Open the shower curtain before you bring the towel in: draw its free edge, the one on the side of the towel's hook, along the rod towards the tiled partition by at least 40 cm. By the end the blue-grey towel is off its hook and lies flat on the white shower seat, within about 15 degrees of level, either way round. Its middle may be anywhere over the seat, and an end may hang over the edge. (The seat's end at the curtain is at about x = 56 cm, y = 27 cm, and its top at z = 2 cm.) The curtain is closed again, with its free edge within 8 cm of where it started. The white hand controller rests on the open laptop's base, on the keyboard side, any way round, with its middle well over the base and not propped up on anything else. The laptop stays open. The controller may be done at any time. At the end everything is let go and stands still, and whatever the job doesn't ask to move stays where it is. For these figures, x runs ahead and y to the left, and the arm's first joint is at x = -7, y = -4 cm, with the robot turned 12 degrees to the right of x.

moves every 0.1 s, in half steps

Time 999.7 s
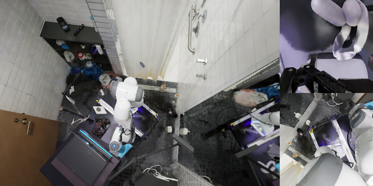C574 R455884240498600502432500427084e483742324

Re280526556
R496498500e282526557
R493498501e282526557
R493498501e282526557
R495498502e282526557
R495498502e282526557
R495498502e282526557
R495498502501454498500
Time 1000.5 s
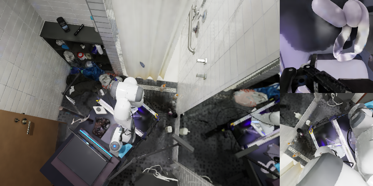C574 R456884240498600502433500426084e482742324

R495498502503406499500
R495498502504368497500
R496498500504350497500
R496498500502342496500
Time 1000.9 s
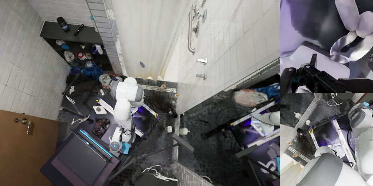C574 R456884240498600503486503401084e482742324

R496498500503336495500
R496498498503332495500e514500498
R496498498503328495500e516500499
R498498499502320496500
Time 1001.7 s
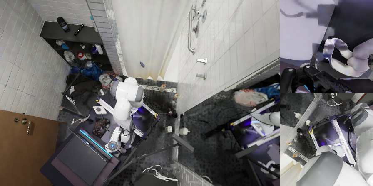C574 R454884240498600503597502475084e483743324

R512498499504296497500
R500502500502330501500
R493502501498366504500
R488506503496404505500e524502500
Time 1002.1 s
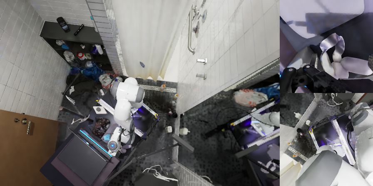C574 R454884240498600502592501538084e483743324

R489506504496444505500e527502500
R491508505495462506500
R490506506494470508500
R490508506492472507500
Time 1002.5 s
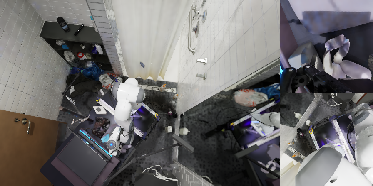C574 R451885240498600499581502558084e484743322

R490508506492472507500
R493506505495478506500
R497504505495484506500
R502502505497488505500
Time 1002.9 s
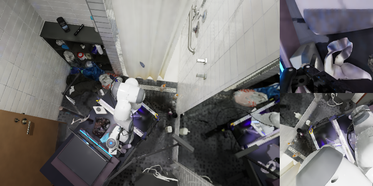C574 R449885240497600497578504563084e484743322

R505502504497488505500
R505502504497490505500
R505502504497490505500
R504502506498492504500
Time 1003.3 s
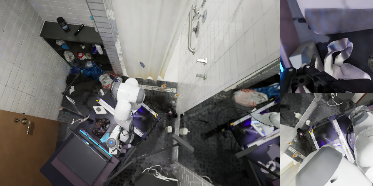C574 R449886240496600496576506565084e484743322

R502500505498494504500
hold
hold
hold
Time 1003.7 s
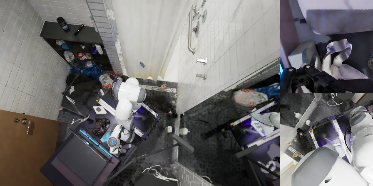C574 R450886241494600495574507567084e486743323

hold
hold
hold
R504520497501492498500
R504538495501484498500
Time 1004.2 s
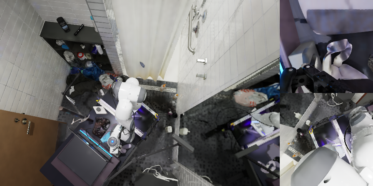C574 R449886241494600495573508568084e485743323

R504556495501486498500
R503568495503490499500
R503574495
R505574494
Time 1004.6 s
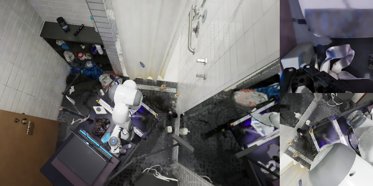C574 R449893242493600495568509572084e479744318

R506556492
R507544490500504496500
R503532488500504496500
R506524487
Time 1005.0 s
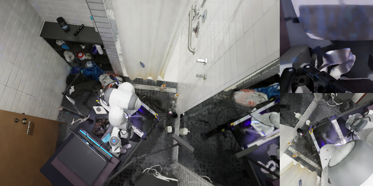C574 R450899242494600495568508573084e473745313

R509518486
R514516485
R516514485
R519512487501504498478
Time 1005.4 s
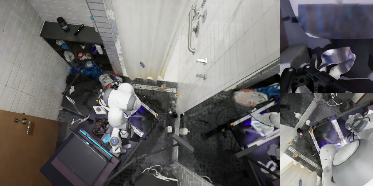C574 R451900241495600495569507572083e471746312

R521508488501504498478e482506491
R522506491501502498480e487504494
R523506493501502498489
R521506499
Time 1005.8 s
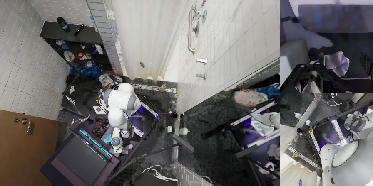C574 R454900240495600494568508573062e471746312

R520506501
R516506503
R512506503
R508506502
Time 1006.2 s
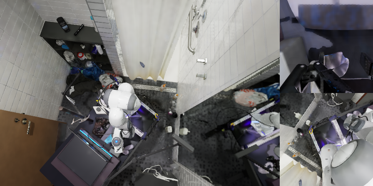C574 R455900240495600494568507573062e472746312

R506504501
R506504501
R506504501
R505504503
R504504502
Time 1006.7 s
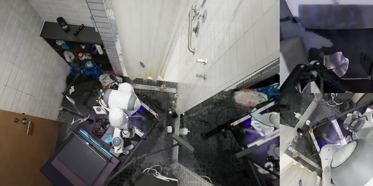C574 R456900240495600494569507572062e472746312

R504504502
R502504501
hold
hold
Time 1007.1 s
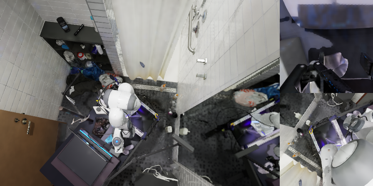C574 R456901241496600495570507571062e471746311

hold
hold
hold
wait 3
R496468498500500500507
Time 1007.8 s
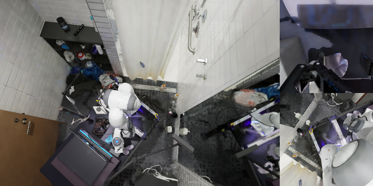C574 R457901241496600495570507571063e472746312

R494436499500500500507
R507424490503484499512
R520422481502468501507
R535440473501456498509
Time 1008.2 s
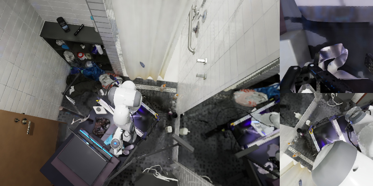C574 R458893238499600496565504576076e480744316

R549462468503452495500
R554480466503452490507
R552490465503456488500
R549494468503462488500
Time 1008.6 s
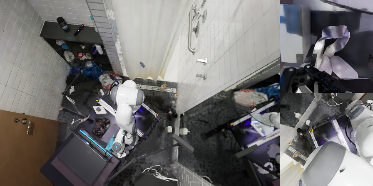C574 R463889233501600498547501588084e482744317

R540502468501472489500
R532506471502482492500
R523510475501488494500
R519510478501490494500
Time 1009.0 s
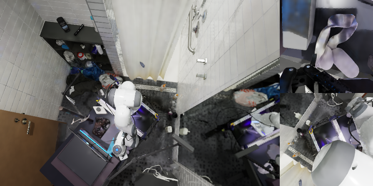C574 R466889230504600498540500592084e479745314

R519510478500492496500
R518508477502494496500
R515508478
R513506482
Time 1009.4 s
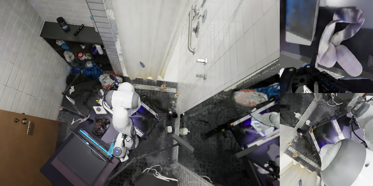C574 R468891227505600499537499593084e476745312

R511504490
R510502494
R508500497
R506498496
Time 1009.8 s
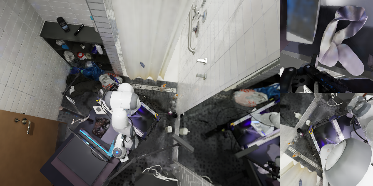C574 R468891226506600499537499593084e474746311

R506498496
R507498499
R506500501
R504500500
hold
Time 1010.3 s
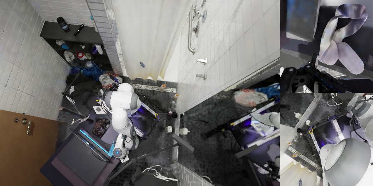C574 R469891226506600499537498593084e474746311

hold
hold
hold
R499514497
R499526493
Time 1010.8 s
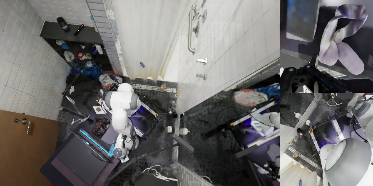C574 R469891226506600500537498593084e474746310

R499526493
R503530490
R503530488
R503528488
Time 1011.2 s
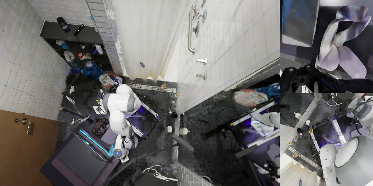C574 R469895226506600501537497593084e470748307

R505524489
R506518492
R504512495
R505510498
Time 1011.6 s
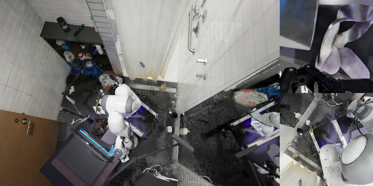C574 R469898226506600501537496593084e468749305

R506510501
R506514501
R506518501
R506516501
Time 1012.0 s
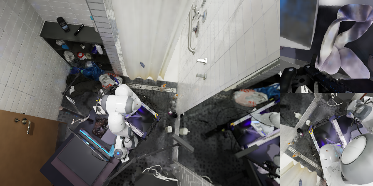C574 R469898226505600502537497593084e468749305

R506516501494500499500
R506516501495500497500
R506516501495500497500
R506516501495500497500
R506516501495498497500
R506516501495498497500
R506516501495500497500
R506516501495500497500
R506516501495498497500
R506516501495498497500
R506516501495500497500
R506516501495500497500
R509512504488500503500
R510506507481500507500
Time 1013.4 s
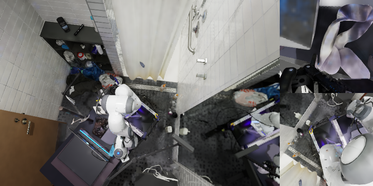C574 R469898226505600500537498593084e469748305

R512504512477500511500
R513504519475500515500
R516504523475502515500
R517504528475502515500
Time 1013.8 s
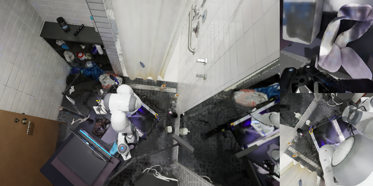C574 R469896226496599489537512592084e473747308

R518506531477502511495
R520506532480502508495
R520508532484502506500
R520514532488502501500
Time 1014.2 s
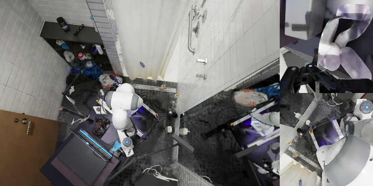C574 R469895227488597478535525590079e475746310

R518514531491502500500
R519514529491502500500
R518512531490502502500e485502499
R517510528490502502500e487502500
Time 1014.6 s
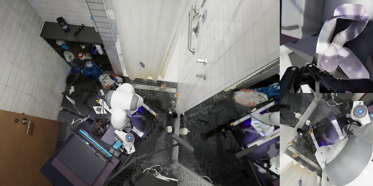C574 R470895229484595472535532588079e475746311

R517506524488504503495
R517504524487504505495
R517504524486504506493
R500500500500500500500
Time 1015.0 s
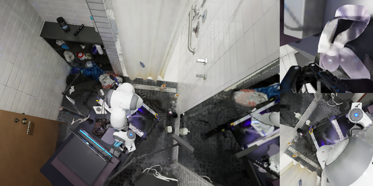C574 R470894230481593467535537586073e475746311

R500500500
R497506492
R501508494
R503508495e492504489
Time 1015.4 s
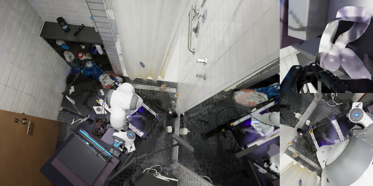C574 R469893229481592467535538585072e475746311

R506510501
R507510503
R507510503
R507510503
R507510503
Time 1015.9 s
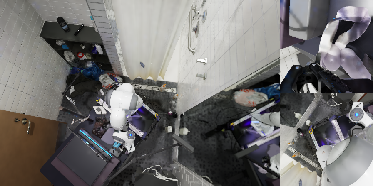C574 R469893228481592467535538585072e474746311

R507510503
R507510503
R507510503504500497507
R507510503504500497507
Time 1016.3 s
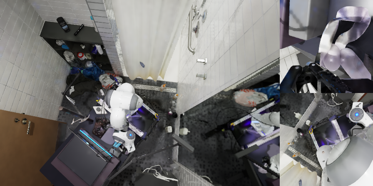C574 R469894228481592467535538586076e474746311

R507510503503500499505
R506502501
R504494497
R503490495
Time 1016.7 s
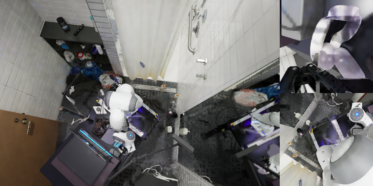C574 R470896229482593469536536586078e473746309

R500490496
R499490497
R497492501
R496492503
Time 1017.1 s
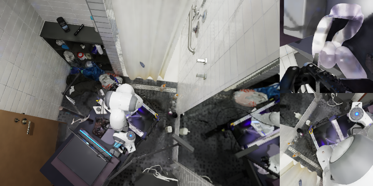C574 R470895228482593468535537586078e473746309

R496494503499500502506
R498496504500500500506
R499498506500500500505
R501500507
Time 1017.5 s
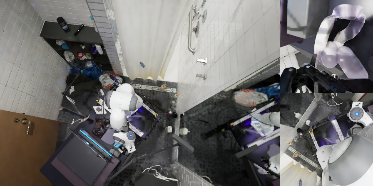C574 R470894228481593467535537586084e474746310

R501502507
R500502504
hold
hold
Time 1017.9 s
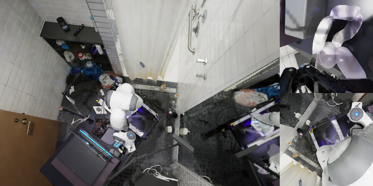C574 R470894229481593468535537586084e474746310

hold
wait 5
R497478492503504493472
R496458485509510486472
R490450466512516479460e552486545
